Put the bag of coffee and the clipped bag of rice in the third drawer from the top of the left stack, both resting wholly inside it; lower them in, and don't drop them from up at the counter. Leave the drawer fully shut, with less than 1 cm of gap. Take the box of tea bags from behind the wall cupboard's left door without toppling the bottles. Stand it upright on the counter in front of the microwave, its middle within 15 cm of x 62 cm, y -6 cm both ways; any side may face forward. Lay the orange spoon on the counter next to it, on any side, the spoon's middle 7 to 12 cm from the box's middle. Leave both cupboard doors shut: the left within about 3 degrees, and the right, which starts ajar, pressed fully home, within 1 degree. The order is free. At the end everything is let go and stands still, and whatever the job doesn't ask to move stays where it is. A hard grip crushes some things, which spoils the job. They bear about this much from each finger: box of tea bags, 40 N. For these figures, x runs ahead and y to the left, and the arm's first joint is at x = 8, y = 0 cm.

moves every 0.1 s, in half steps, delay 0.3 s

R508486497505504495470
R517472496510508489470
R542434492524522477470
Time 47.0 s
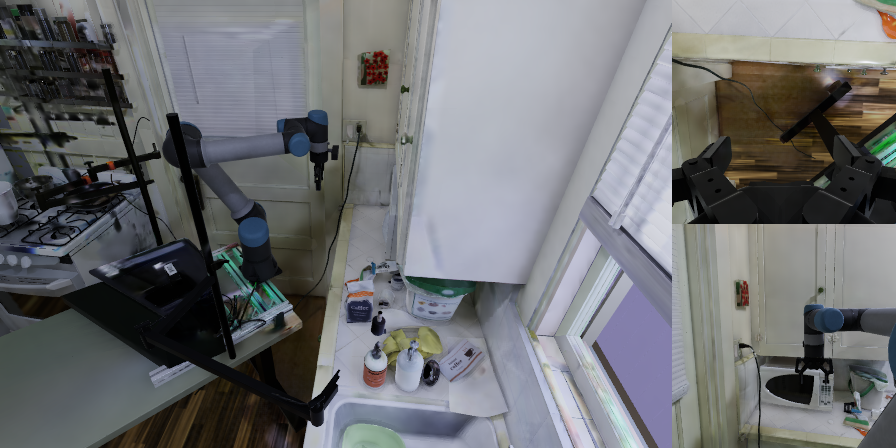C536 R483688581499600498493498400085

R565400487535532465490
R588362480547544452483
R604334477557552442500
R615314472564558436500
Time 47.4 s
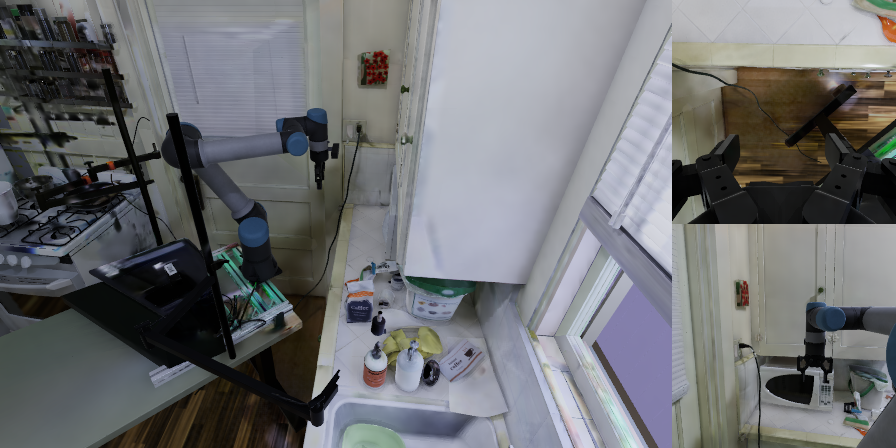C536 R485685581503600502489503401064

R620304469566560433500
R622298467569562431500
R624294467569562429500
R622292465569562429500
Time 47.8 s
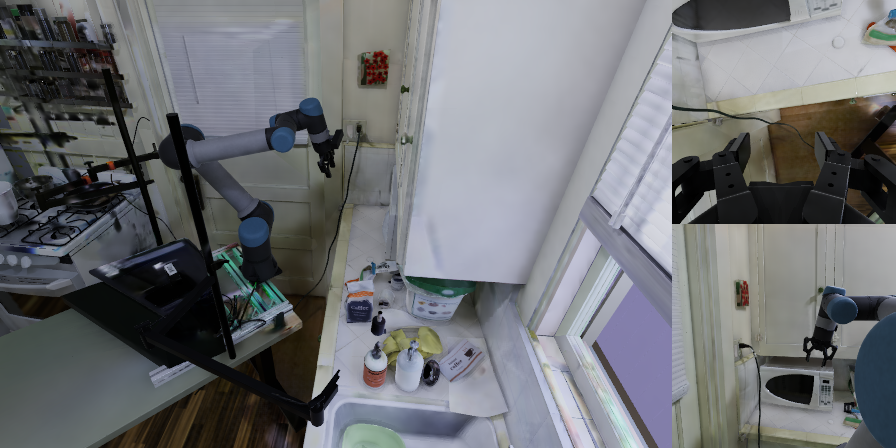C536 R499664578531592524471533410055

R622292465569562429500
R620292465569562429500
R618296465569562431500
R618296465571562431500
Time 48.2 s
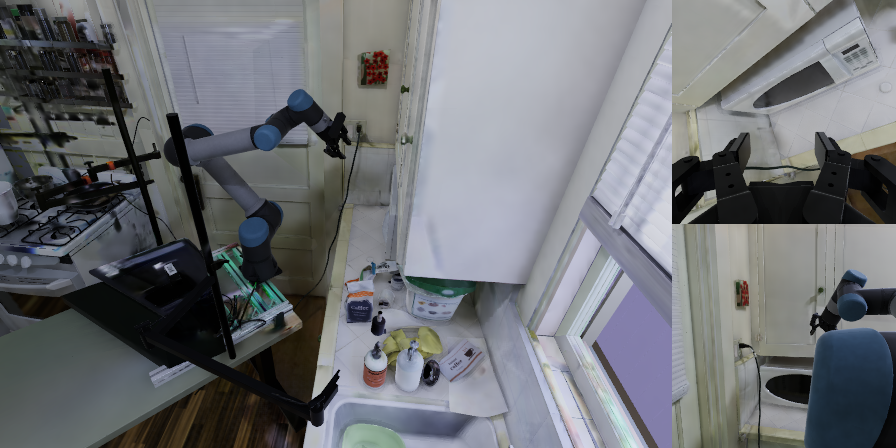C536 R514639574564569534464566434055

R618298465571562431500
R614308466568558433500
R608316469566556435500
R586350476554544445500
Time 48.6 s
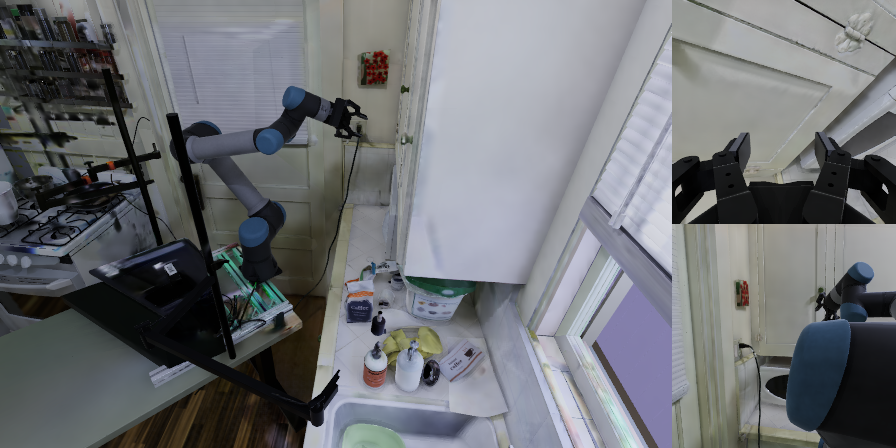C536 R527617570586541530472587460055

R569380482544534458500
R544422488530522472500
R527456494518514484500
R515478496511508492500
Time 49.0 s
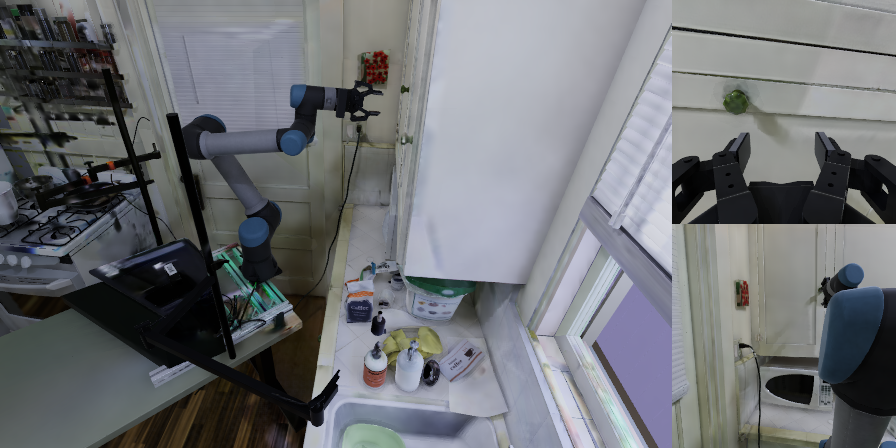C536 R540595566598511515491599489055

R508492499505504497500
R504498501
hold
hold
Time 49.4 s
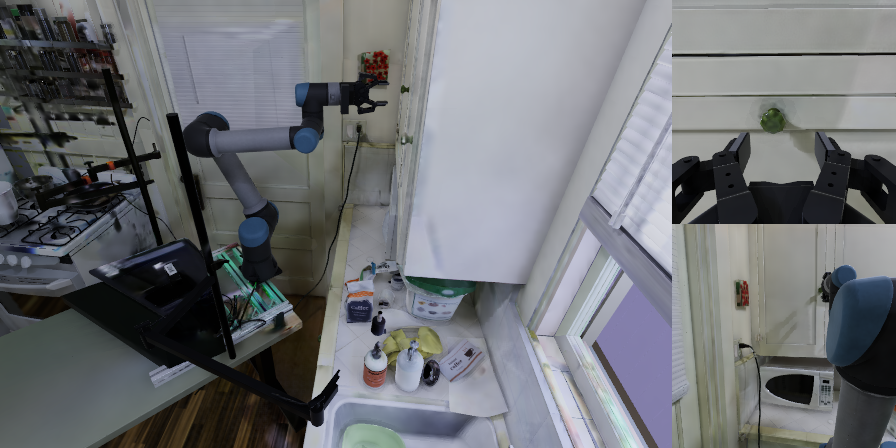C536 R544588565600500508500600499055

hold
hold
hold
R518496503
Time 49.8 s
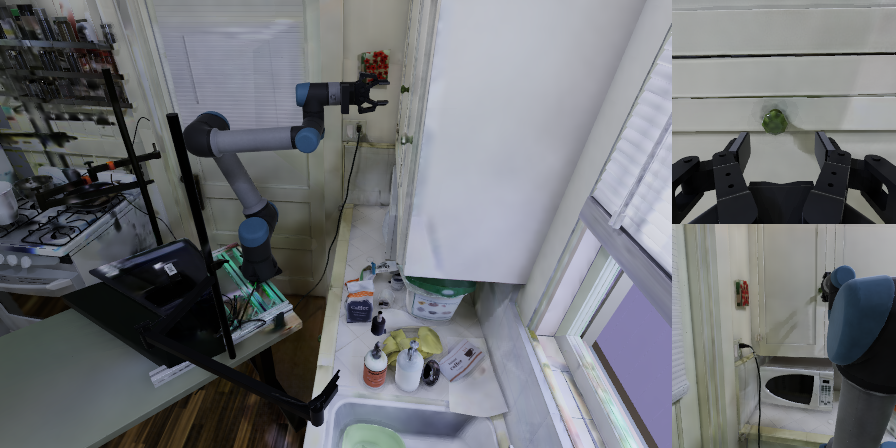C536 R545588565600500507500600500055

R534490503
R556486506
R570484506
R572486506
R568490506
R548494505500500500460
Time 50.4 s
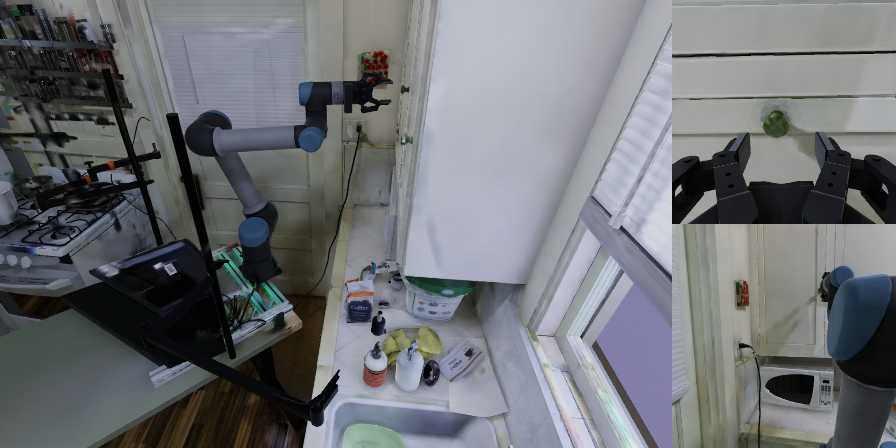C536 R548587565600500507500600500055

R532496503500500500460
R518498501500500500460
R508498501
R504500501500500500460
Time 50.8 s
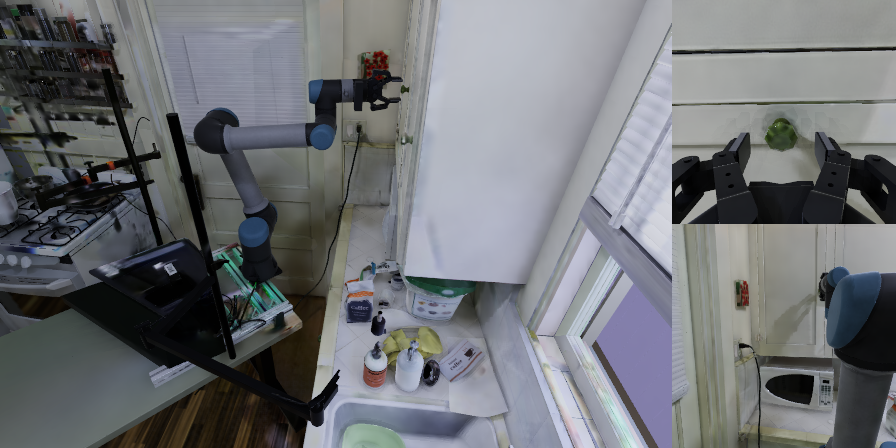C536 R556585566600500507500600500055

R502500500500500500472
R498502500500500500472
R482502501500498500472
R467502505
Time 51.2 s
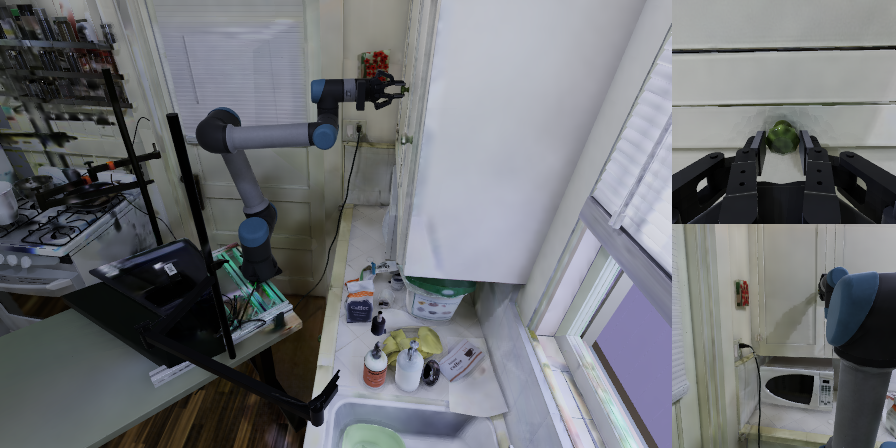C536 R557585566600500507500600500028

R440502512
R421502517
R406502525500496500490
R395502529
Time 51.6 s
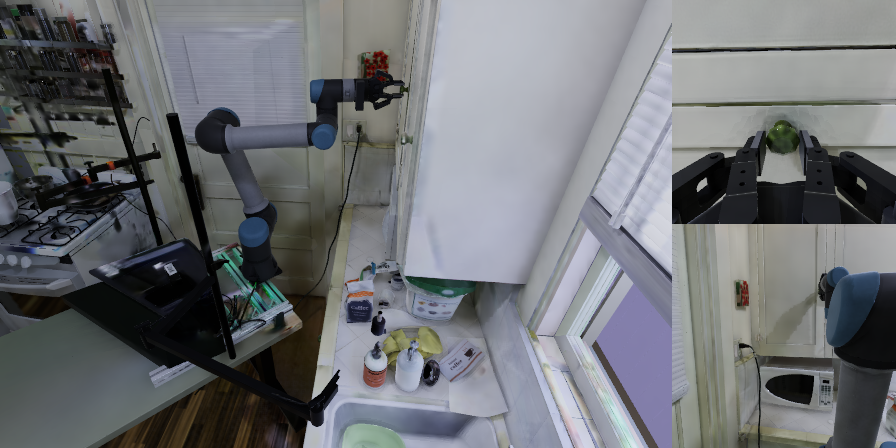C536 R555585567600500508500600500028

R390502535
R389502539
R397502540500496500490
R408502537
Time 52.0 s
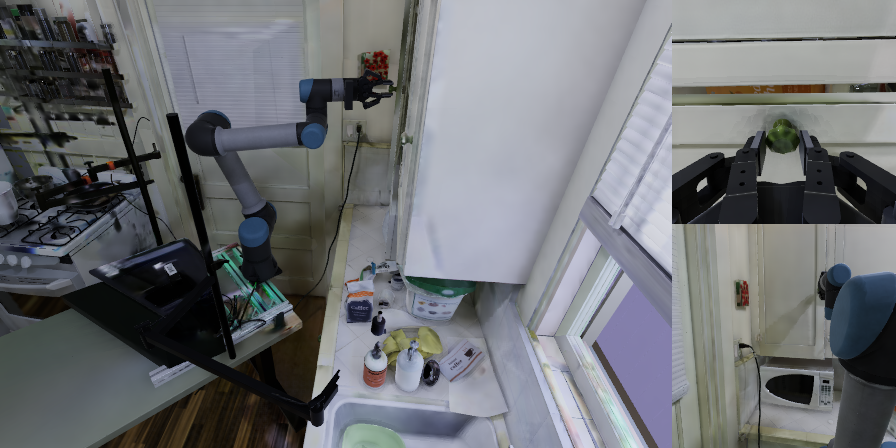C536 R544585569600500509500600500028

R433502529500496500527
R457502518500498500527
R474502510500498500527
R487502504500500500527
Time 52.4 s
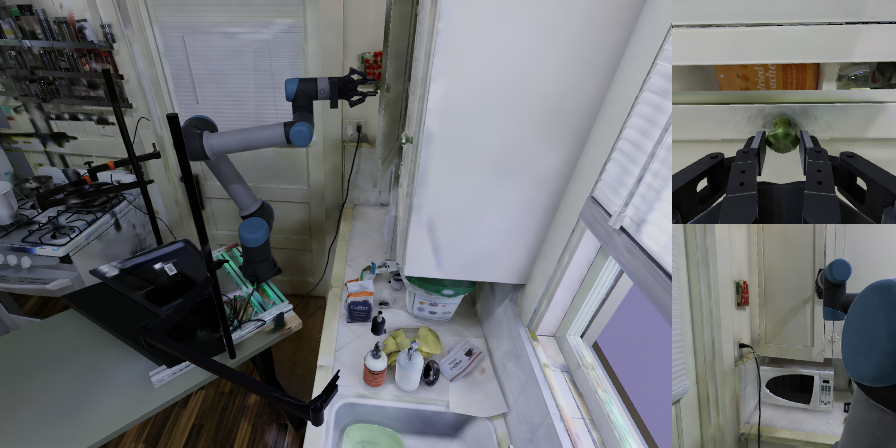C536 R533585574599500510500600500028

R492502503500500500522
R496502501500500500507
R496502499
hold
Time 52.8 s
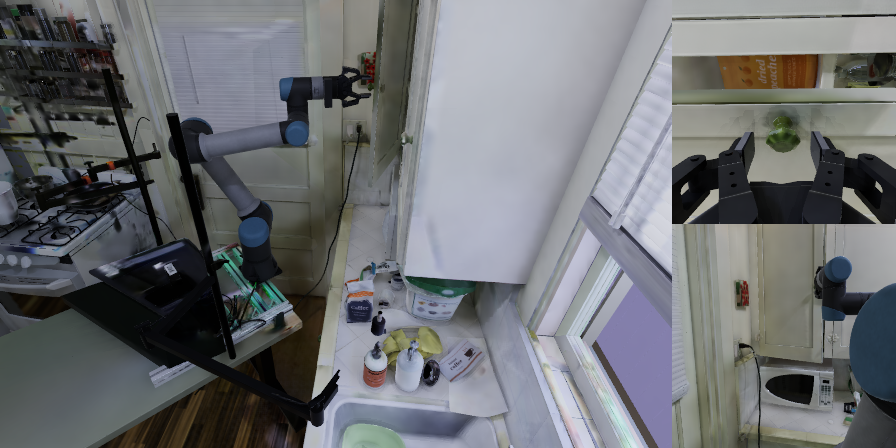C536 R530585575599500511500600500052

hold
hold
hold
hold
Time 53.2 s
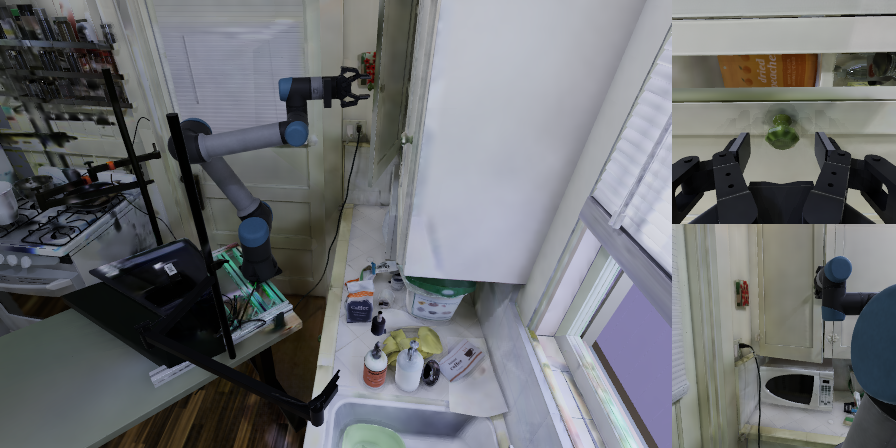C536 R529585575599500511500600500055

R503500482
R503500464
R515500425500498500500
R527502395500494500500
R552502404500492500500
R571502425500492500500
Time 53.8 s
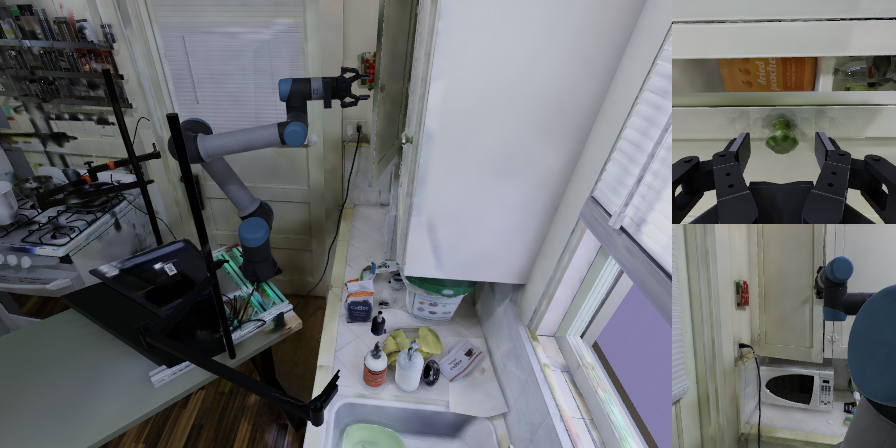C536 R530585573599500511500600500055

R566502461
R556500492
R527498512
R501496522
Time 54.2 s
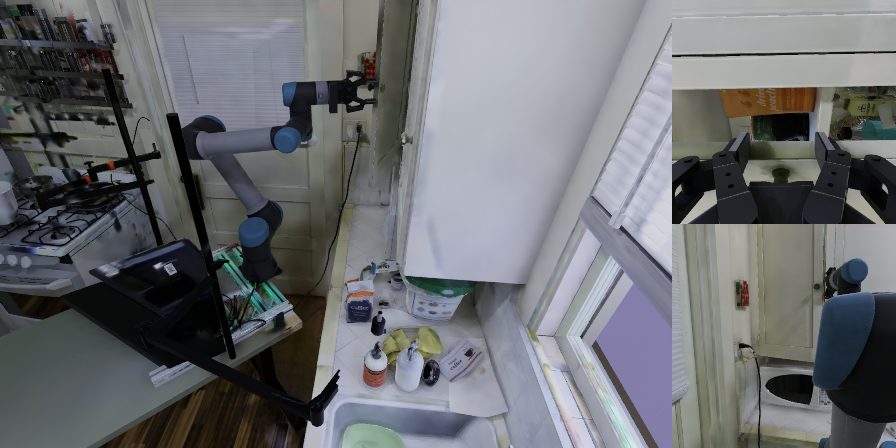C536 R535586563599500514500600500055

R474496529
R455496532500502500500
R434496537500504500500
R419498545500506500500
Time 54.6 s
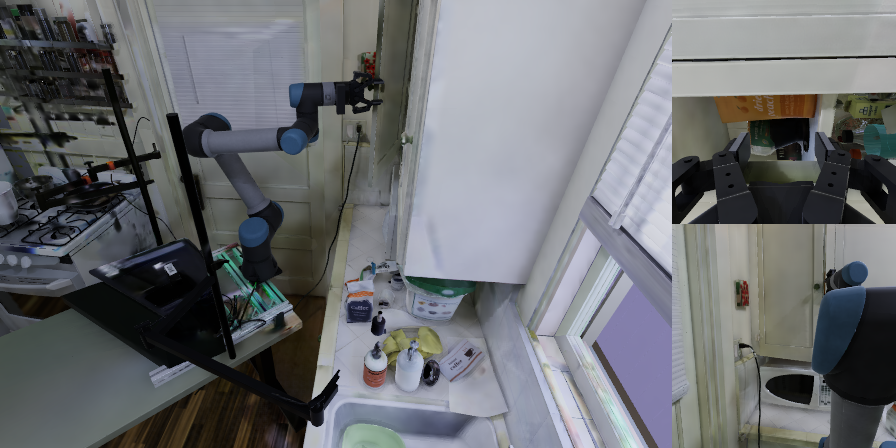C536 R539586563599500515500600500055

R399498558500510500500
R383498568500514500500
R369500582500518502500
R360502591500522502500
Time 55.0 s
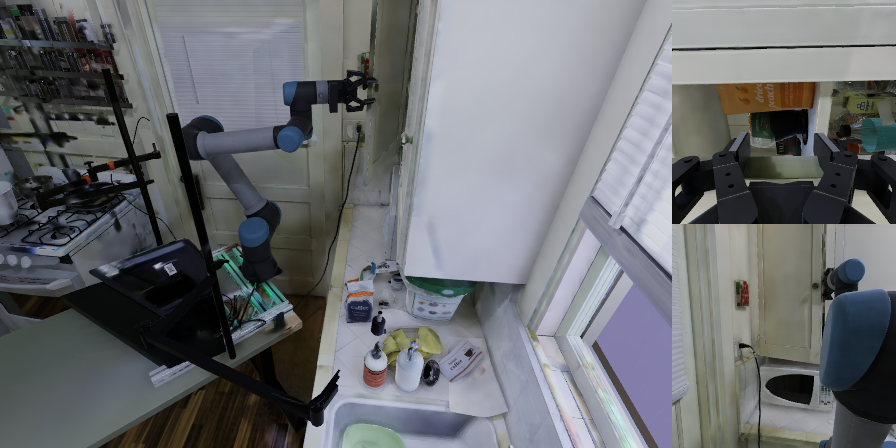C536 R533586566599501512499600500055

R356504604499524504500
R354508612499524504500
R357518625499518504500
R361526636499512506500
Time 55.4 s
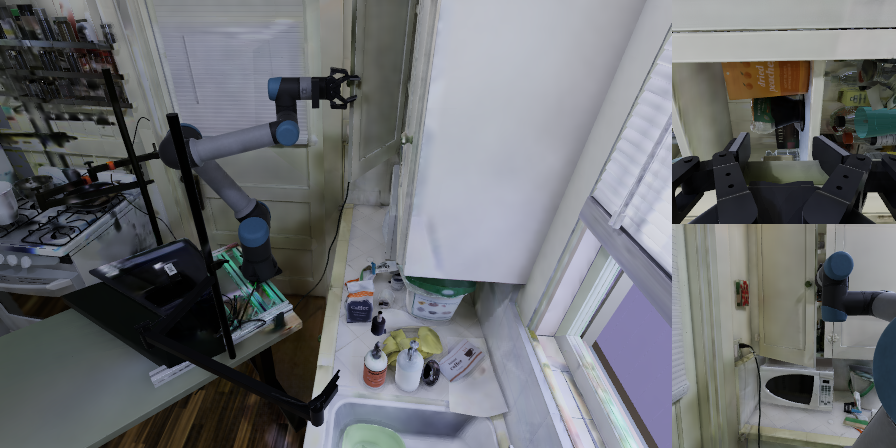C536 R518586576600501505499600500055

R368536645501506506500
R377540652501502508500
R389540652501500508500
R402540648501498508500
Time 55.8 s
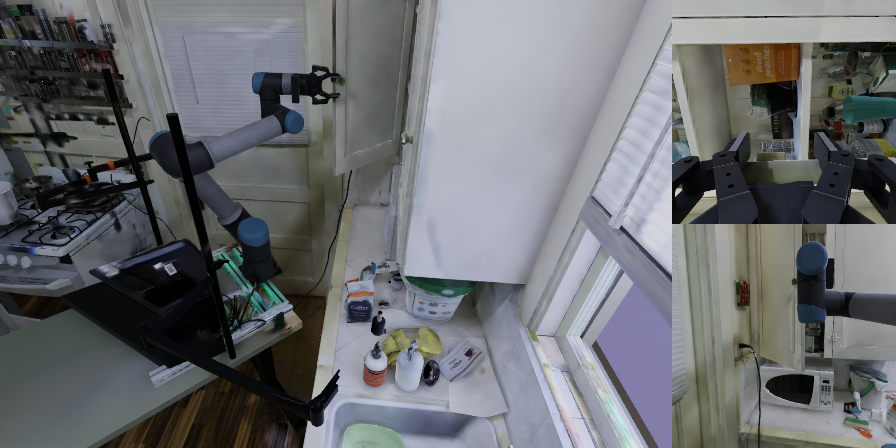C536 R502588590600503497497600500055

R418536636499498506500
R429532625499498506500
R448530606497498506500
R461530589493498507500
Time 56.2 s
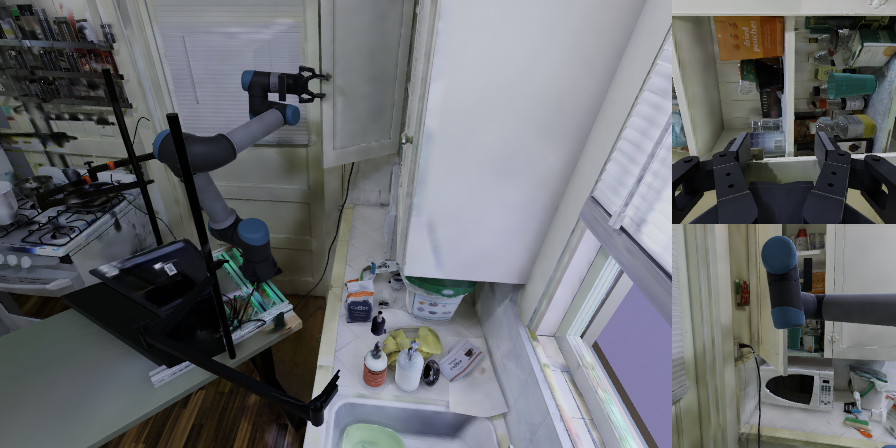C536 R487594610600508496492600500055

R498538540474496512500
R531546494457494518500
R571560444432492527500
R601574405412488534500
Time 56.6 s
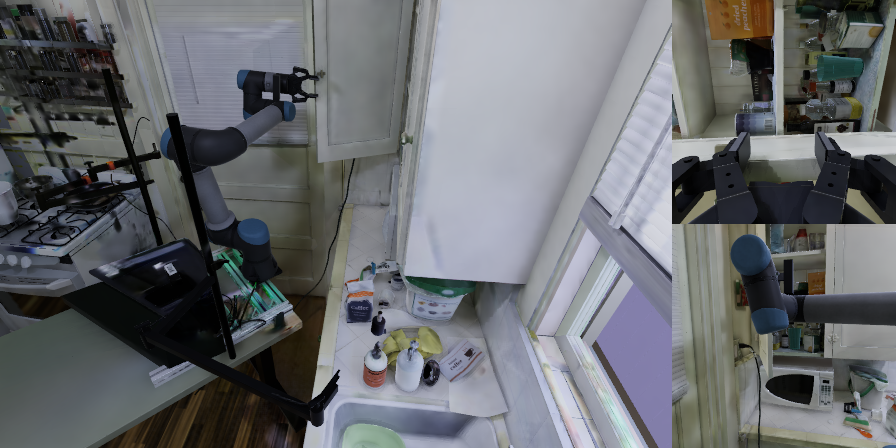C536 R482598622599511497489599498055

R624588382400486538530
R636598370391482541530
R648608368389478543530
R654614369387474542530
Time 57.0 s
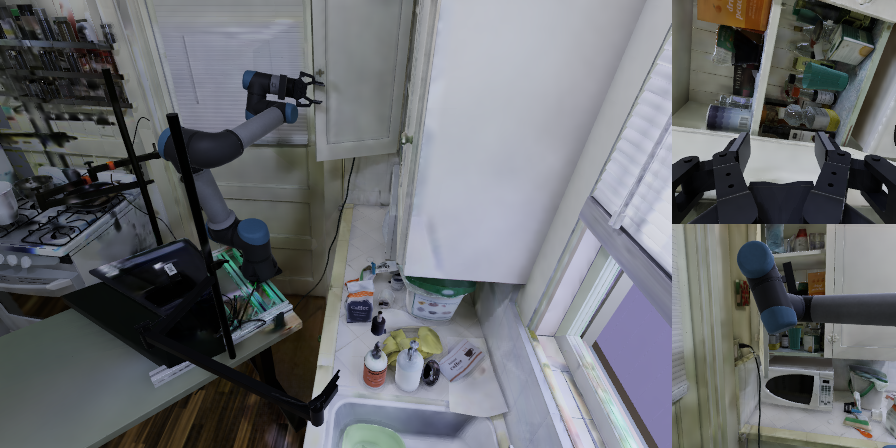C536 R489604617598519496481595474055

R664620372387470544517
R670624375389468545500
R669622381393468543500
R666620386397468542500
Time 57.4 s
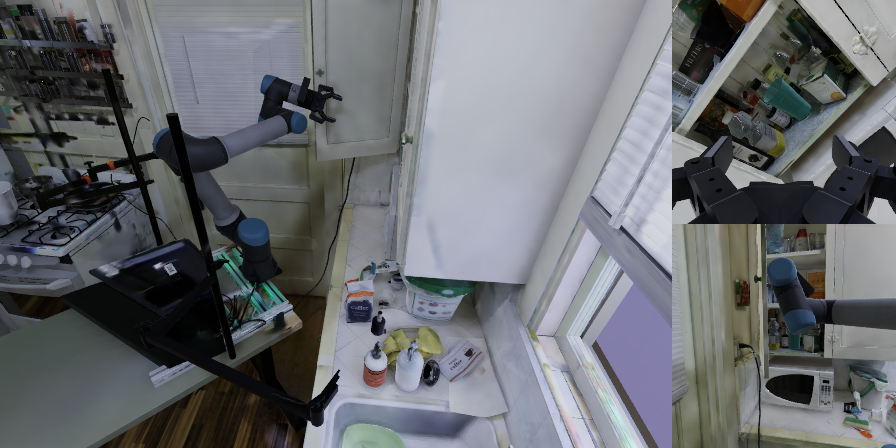C536 R509619599593535491470563429085

R637600407416472536500
R610582427433478529500
R574554452457484520500
R544534472474490512500
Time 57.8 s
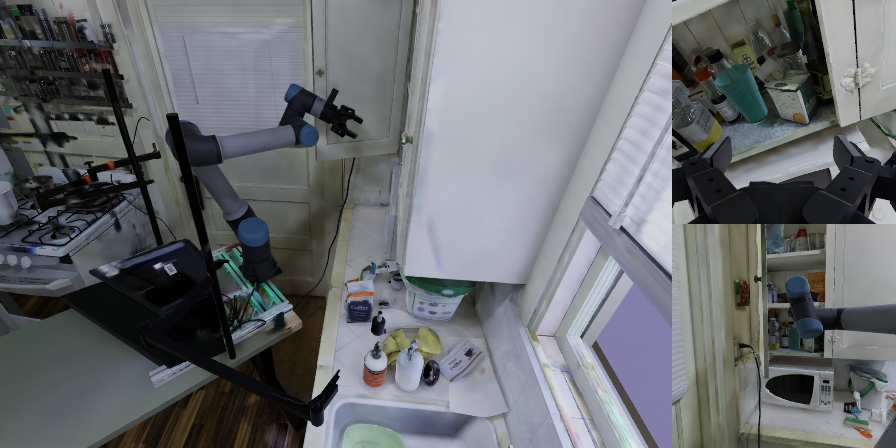C536 R527631587588545486472526408085

R524518485485494506500
R513510494493498503500
R507506497
R504504499
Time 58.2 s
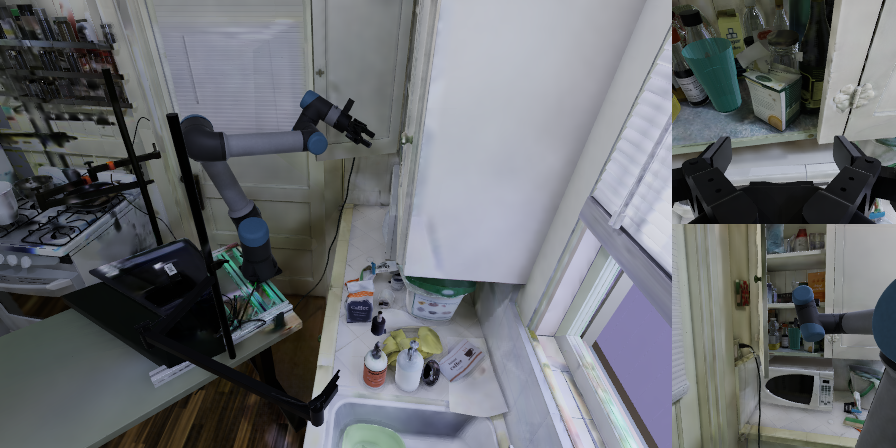C536 R537639580585550482478503403085

hold
hold
hold
hold
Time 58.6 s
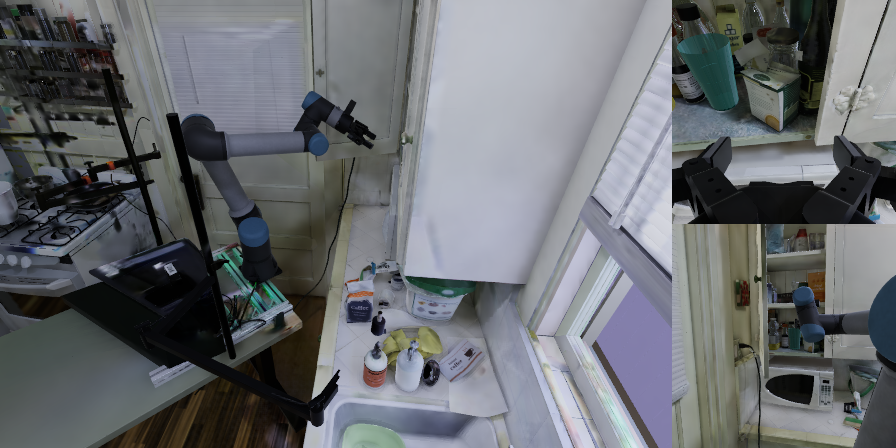C536 R538640579584550481478500402085

hold
R512504502500506500500
R524510501500512500500
R560526505500526502500
R590538507502540502500
R620552511501554504500
R640562512503562505500
R648566513503566505500
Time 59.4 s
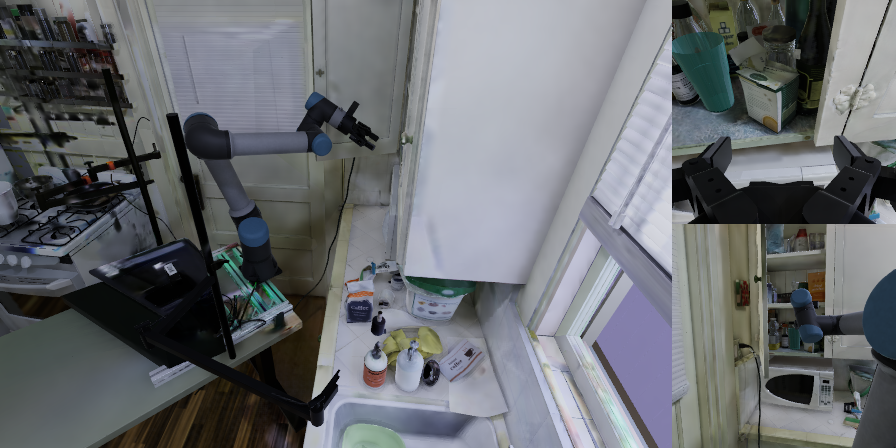C536 R542642579583551477473500404085

R650568513502568502500
R626556512502556502500
R602544511500546502500
R567528510500530500500
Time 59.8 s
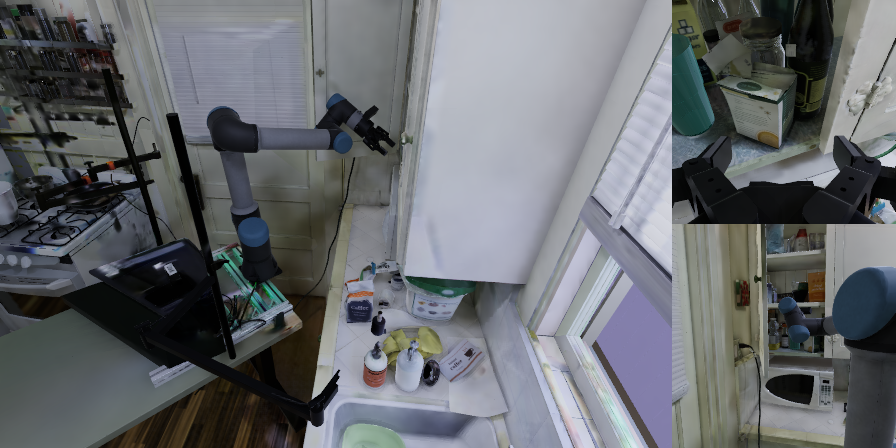C536 R560650580572553456448500415085

R539516508500518500500
R521508505500510500500
R510502503
R504500503
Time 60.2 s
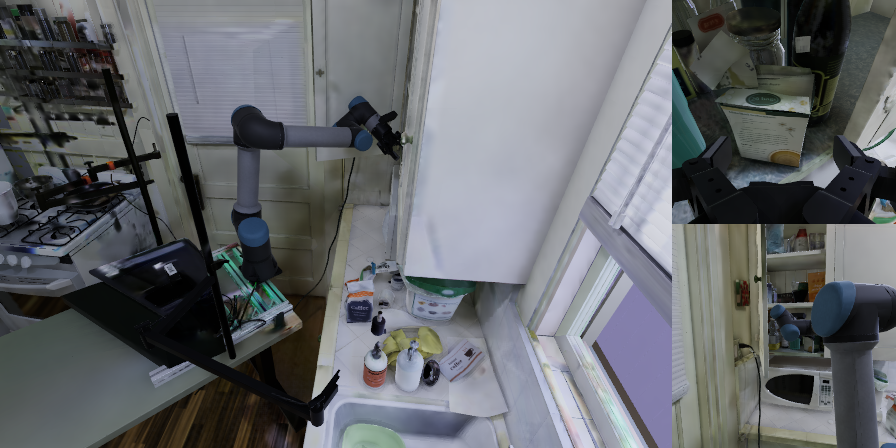C536 R570655581563554444434500425085

R501498504
R501496504
R500498502
hold
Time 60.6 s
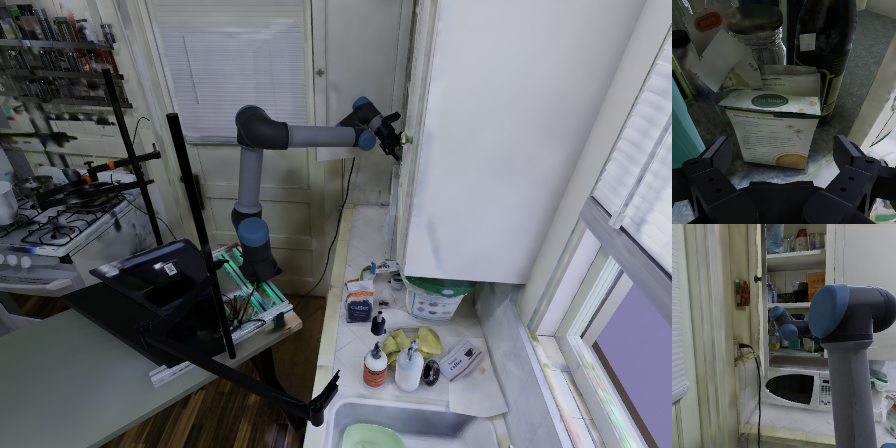C536 R572656581561554442432500427085

hold
hold
R509502495500508500500
R519506493500518500500
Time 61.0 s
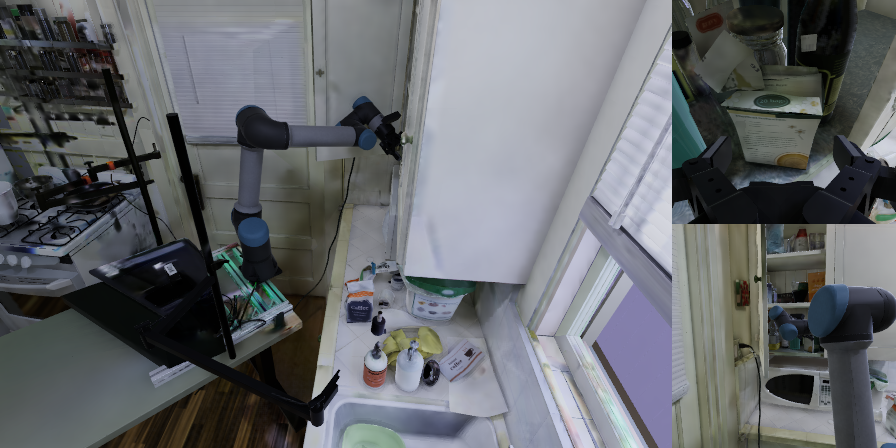C536 R572656582561554442431500427085

R528514486500522500500
R533518479500522500500
R534524473500516500500
R535526469500510500500
R531526466500506500500
R529526468
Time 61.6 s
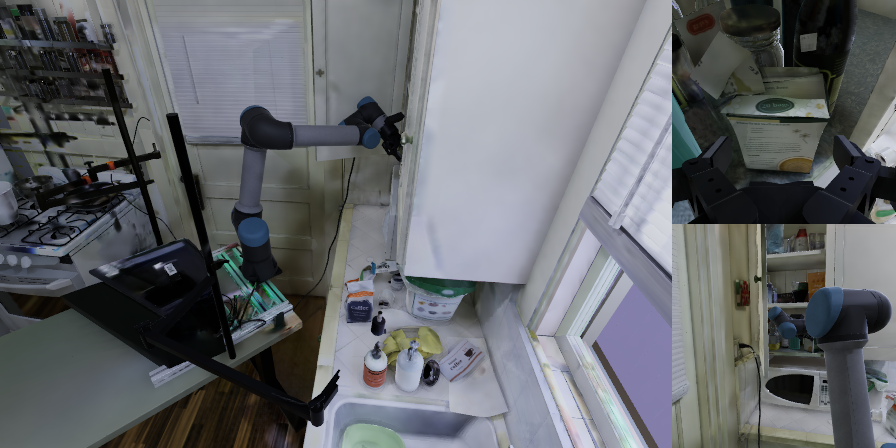C536 R576657580556554437426500433085

R522520475500502500460
R515516482500502500460
R508512487500502500460
R505510491
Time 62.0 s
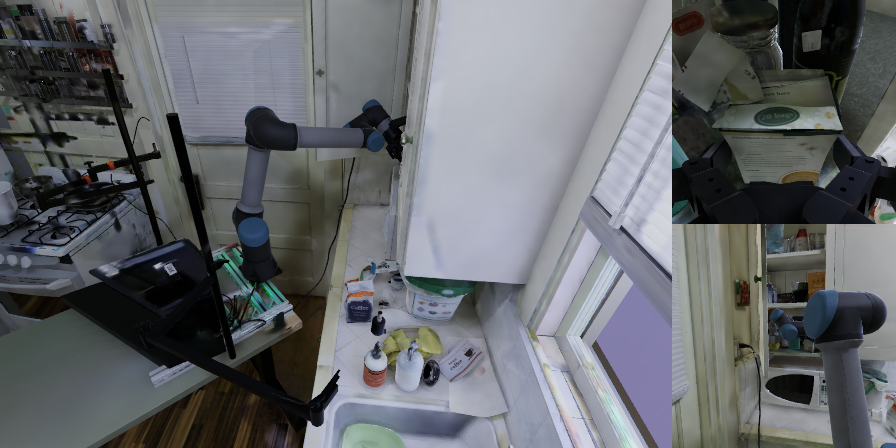C536 R579660577555554436424500435085

R503510492500500502460
R501508494500500502460
R501508494500500502460
R501508494500500502460
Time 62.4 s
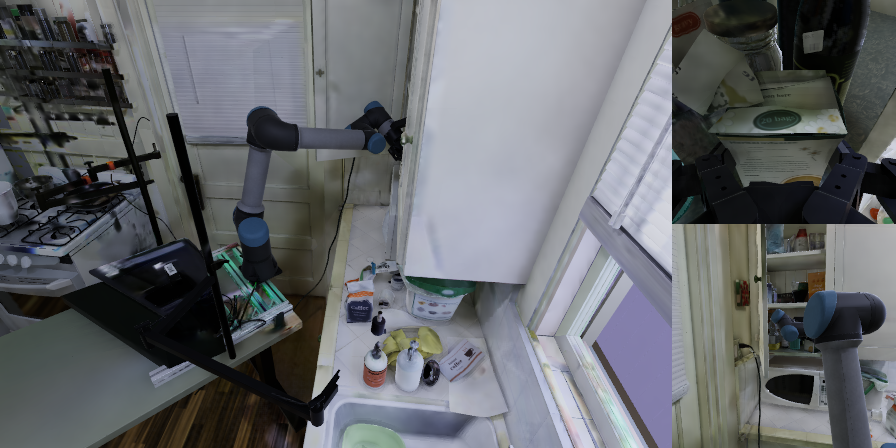C536 R580660576555554436424501435071

R501508496
R501508496
R501508496
R501508496
R501508496
R501508496
R501508496
R492498497
R486488498500498502490
R457486504500486502490
R428484510500474500490
R390486519500454500490
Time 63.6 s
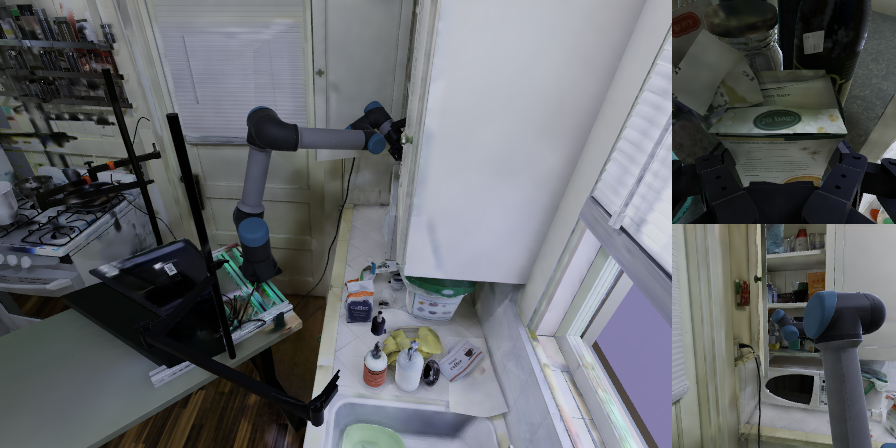C536 R580660576555554436424501435071

R363486525500438500490
R367488525500438500490
R379490523500442498490
R415492518500458498490
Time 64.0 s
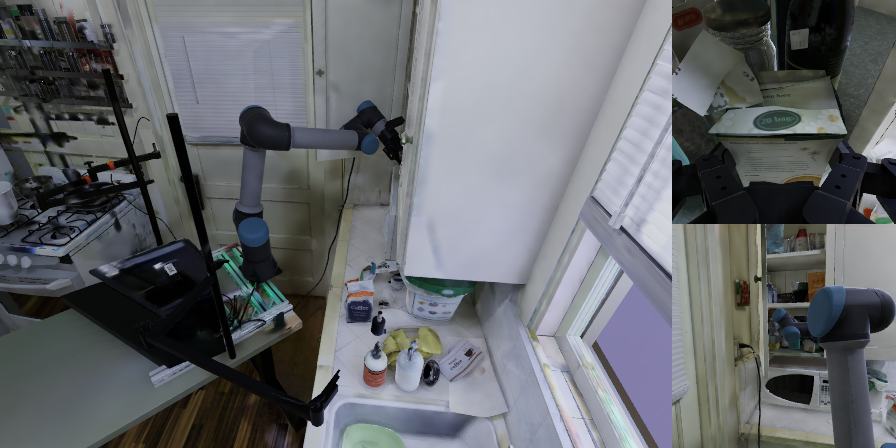C536 R573659577560554442431500428071

R444494512500472498490
R469494508500484498490
R483496504500492498490
R492496501
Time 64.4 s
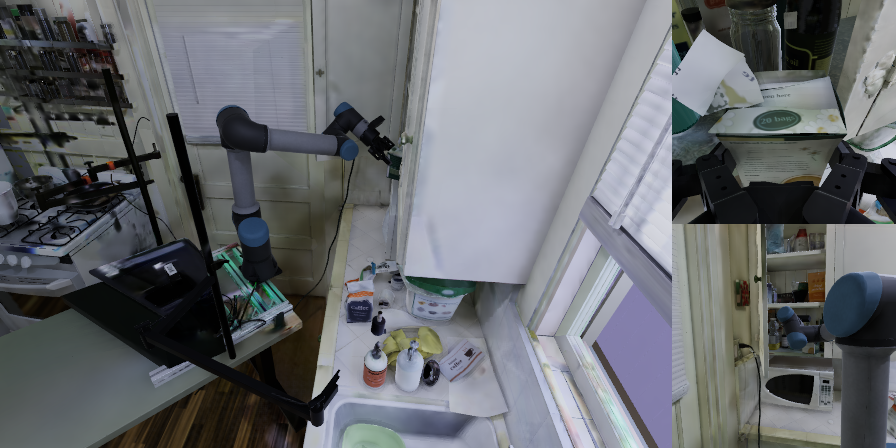C536 R558658579573554459451500413071

R494496501
R496496499
hold
hold
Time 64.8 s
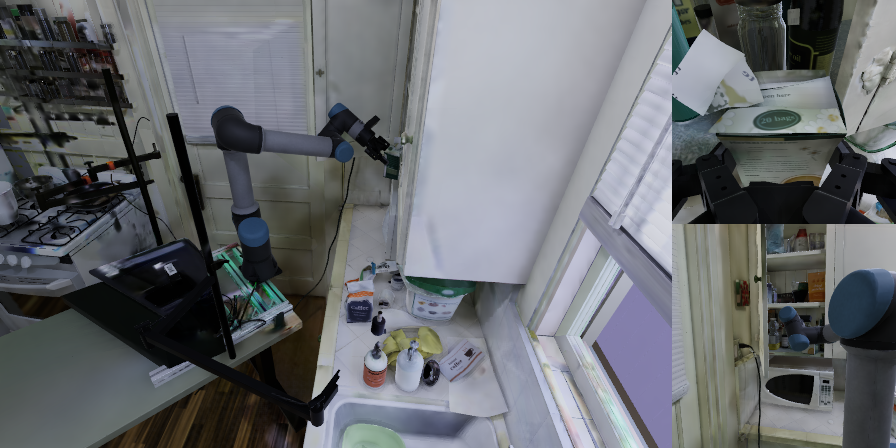C536 R556658580575554461454500411071

hold
hold
hold
R485506504500498500490
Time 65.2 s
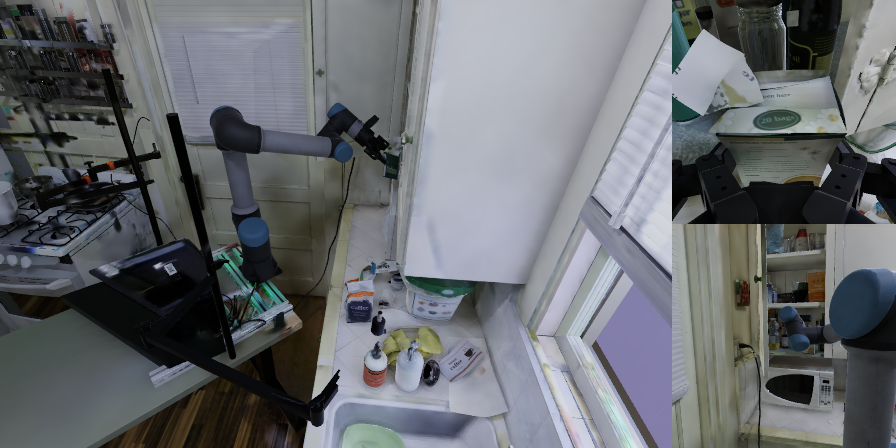C536 R556658580575554462454500411071

R469512508500496500490
R433536515500490500490
R400556522500482500490
R396608519500474500490
R401652516500468500490
R424692509500464500490
R445718502500464500490
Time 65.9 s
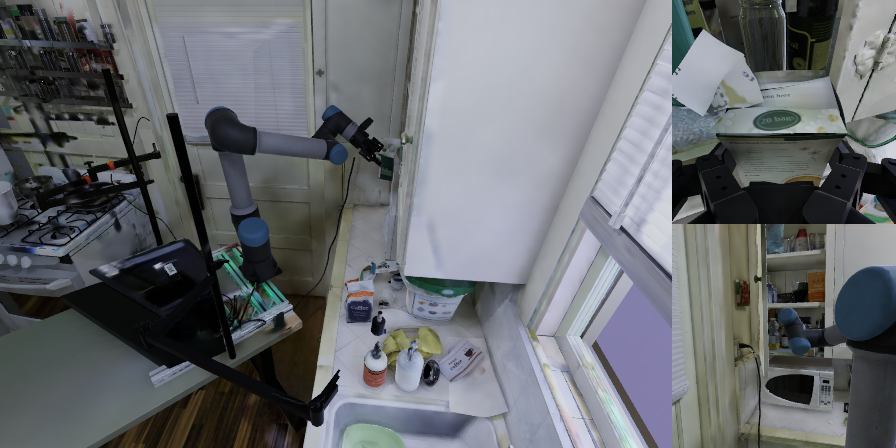C536 R549661581576554464457500410071

R461732502500466500490
R473740506498468500490
R483740522498476500490
R489740535498482500490
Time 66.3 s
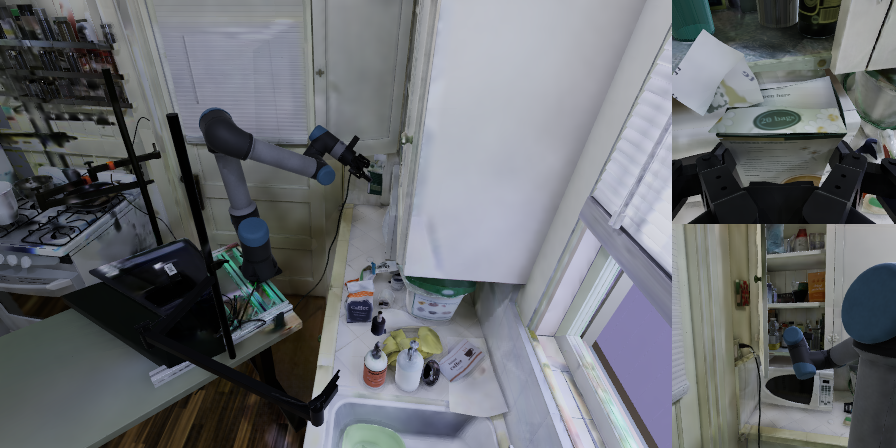C536 R539685583581554477472501404071

R496734556500492502490
R499730575500500502490
R502708581500504502490
R505686579500508500490
